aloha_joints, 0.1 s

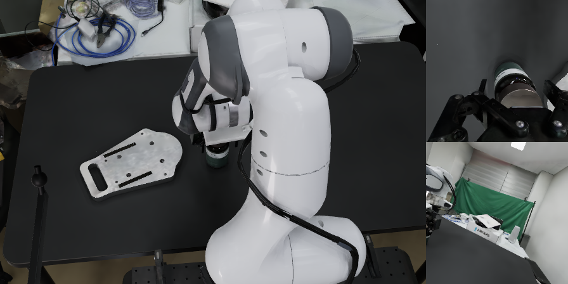R joints 0 21 6 -141 -1 162 -2, 470 58 79, -2 2 -100, -14 99 2, 88. Camera -329 148 1179, 60 -6 -80, -9 -100 0
[0.008, 0.374, 0.101, -2.455, -0.022, 2.820, -0.031, 1.00]

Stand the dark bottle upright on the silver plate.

[0.040, 0.412, 0.075, -2.425, -0.052, 2.849, 0.003, 0.99]
